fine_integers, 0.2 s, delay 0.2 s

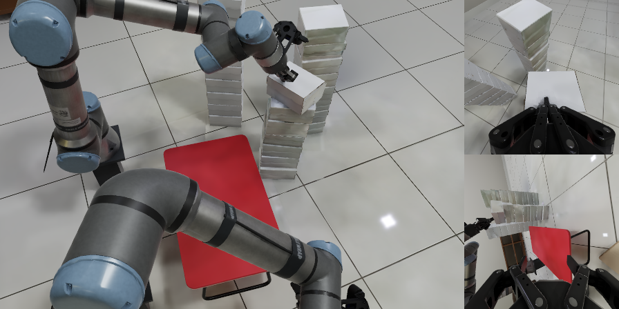R 443 -409 148, 0 88 -48, -15 -48 -87, 88. L 610 98 290, 46 26 -85, 48 -88 0, 0. Camera 189 -703 1088, 18 57 -80, 95 -31 0
44348,-40901,14751,-20700,1551,849,8759,60988,9818,28995,-28021,-7204,-7987,25

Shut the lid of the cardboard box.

44357,-40919,14766,-20704,1538,840,8760,60977,9795,28432,-28020,-7208,-7992,0
